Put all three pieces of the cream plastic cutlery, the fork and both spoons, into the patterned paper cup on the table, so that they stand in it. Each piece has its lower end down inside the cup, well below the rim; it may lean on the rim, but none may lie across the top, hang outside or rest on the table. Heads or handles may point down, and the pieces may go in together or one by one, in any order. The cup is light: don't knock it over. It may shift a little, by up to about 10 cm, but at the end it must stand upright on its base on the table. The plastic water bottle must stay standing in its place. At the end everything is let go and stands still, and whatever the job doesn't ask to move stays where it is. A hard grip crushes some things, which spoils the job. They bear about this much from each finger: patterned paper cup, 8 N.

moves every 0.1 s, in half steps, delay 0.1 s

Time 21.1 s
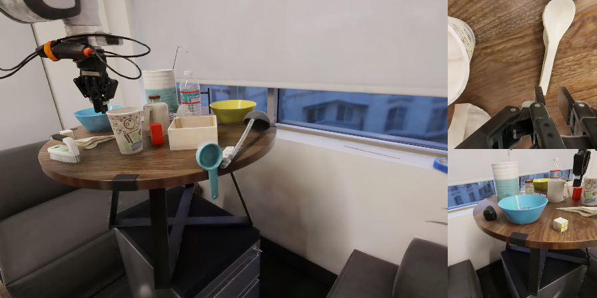C521 R406536430495600506405494529025e354445323

R485558508463510510506
R491556509463510510500
R497550506465510510500
R500542504467510508500
R502536504469508506500
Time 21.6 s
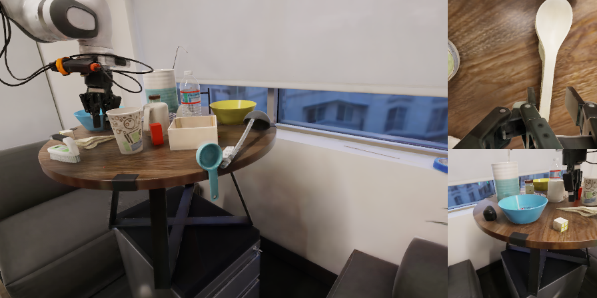C521 R404549431491598484406497535035e363444337

R502522504475506505500
R500516504481506504500
R500510502485504504500
R498508500488504503500
R498508498490504503500
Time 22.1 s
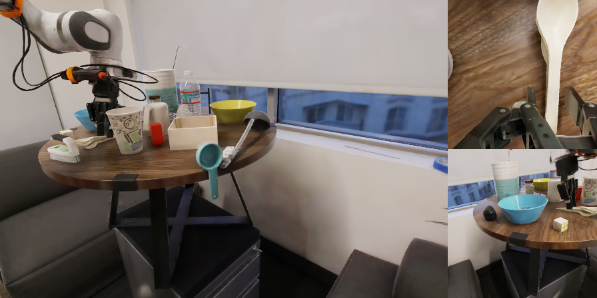C521 R404555431489596476407498537035e369446345

R496508498490504503500
R498508500490504503500
R498504500492502501500
R498500500492502501500
R498496500494502501500
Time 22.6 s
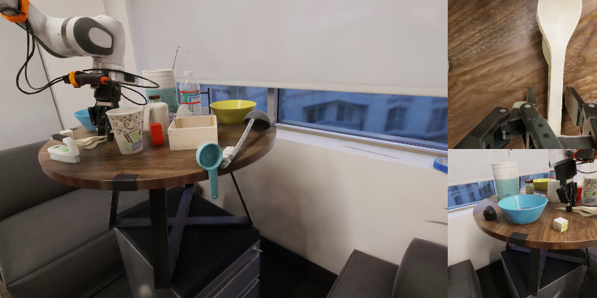C521 R404558431488596474407499538035e370446347

R498492502494502501500
R500492502494502501500
R500492502494502501500
R498492500
R500496500
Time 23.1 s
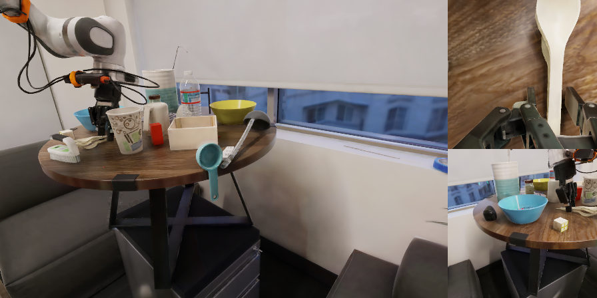C521 R404557431488595472408499538035e371446348

hold
hold
hold
hold
hold
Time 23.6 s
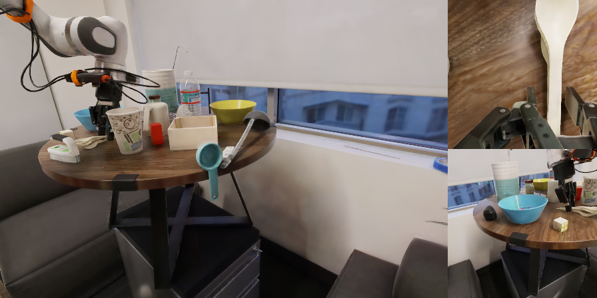C521 R404557431487595471408499538035e371447349

hold
R495500495
R491504491500500498500
R491504491500500498464
R493504491500500498464
R495502489502500498467
R497502490502500498477
R497502490502500498486
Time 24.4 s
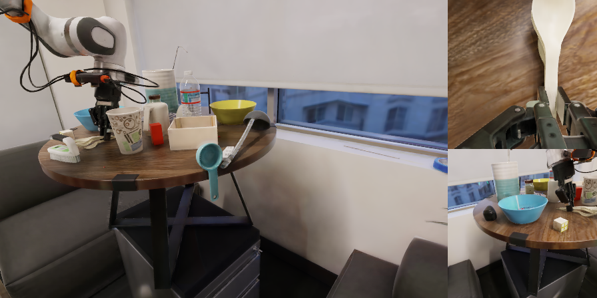C521 R403557432487595471408499538010e371447348

R497502490502500498490
R497502490502500498490
R497502492502500498490
R498502496
hold
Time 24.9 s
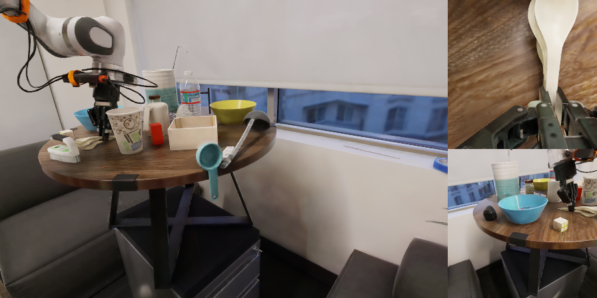C521 R402557430488595470408500538010e370446347

R501502506
R501502506
R504468504510498499490
R506432503518494498490
R509404495532490498490
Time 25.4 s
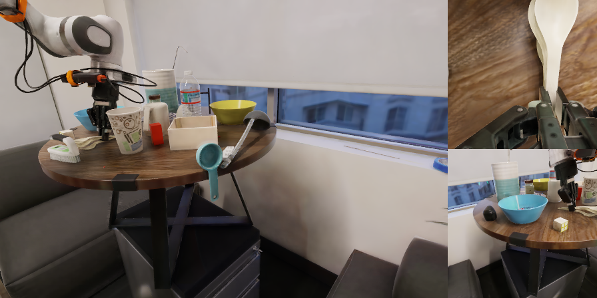C521 R403555430490596473408501538010e367446343

R510390487542484499490
R513390477548482500490
R514396469551480498490
R516402466553478498490
R516408466553478498490
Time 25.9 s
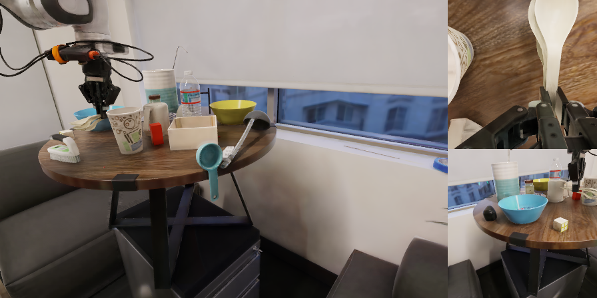C521 R407535429494600500405494529010e356445326

R516412466553478498490
R516414466553478496490
R516418468555476496490
R513420471555476496490
R509424473555474496490
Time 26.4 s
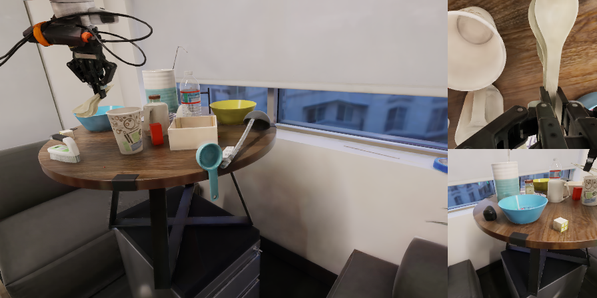C521 R413520423496595531402491516010e345449306

R509426475555474496490
R507432479553474496490
R506436483553476496490
R499454492538480498490
R494472499524486499490
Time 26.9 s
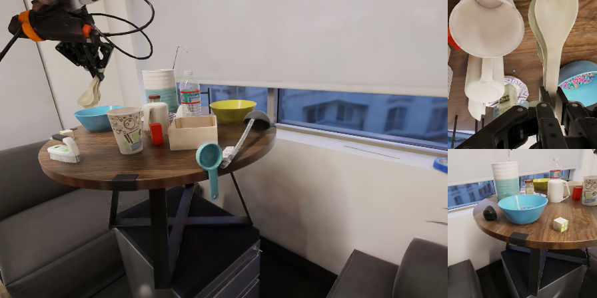C521 R417508417494582558400491502010e341456292

R491484507514490500490
R493490511508492501490
R494492513506492501490
R497490512504492500490
R499492510504494500490
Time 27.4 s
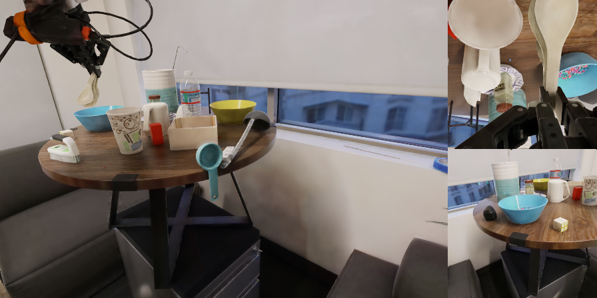C521 R416507417492579561400491499010e341458287

R501494508
R503494506
R504496504
R504496502
R504498502
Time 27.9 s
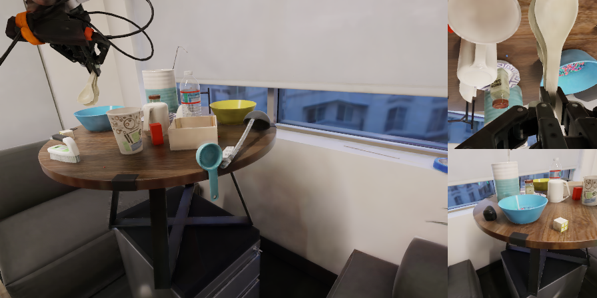C521 R415506418491578562400491497010e342458287

hold
hold
hold
hold
hold
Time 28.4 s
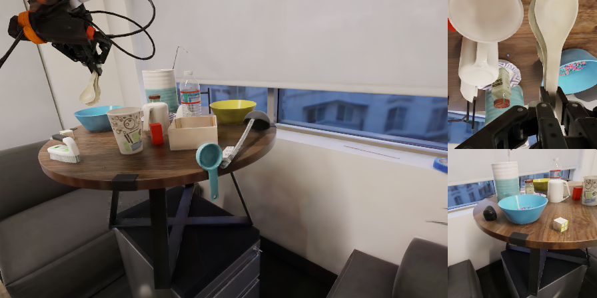C521 R416506418491578562400491497010e344458287

hold
R521484507514494500490
R544468517527490497490
R560464519539486496490
R564470518545486497490
R555492509545484495490
R544512501545484495490
